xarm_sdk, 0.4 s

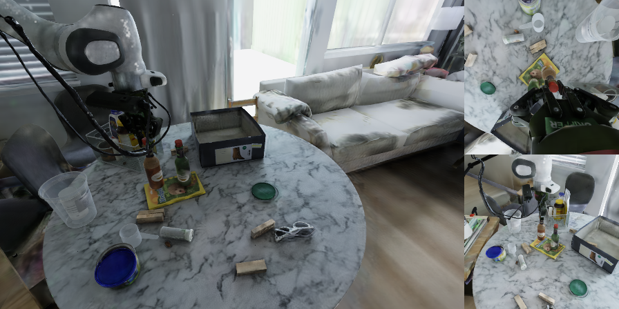R 542 2 206, -1 -2 -100, -28 96 -1, 28. Camera 216 -545 561, 67 48 -56, 58 -82 0
arm.set_servo_cartesian([542.3, 1.9, 205.9, -179.2, -1.0, -163.7])
arm.set_gripper_position(272)

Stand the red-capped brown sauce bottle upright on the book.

arm.set_servo_cartesian([552.0, 4.7, 198.8, -180.4, 0.0, -163.6])
arm.set_gripper_position(0)
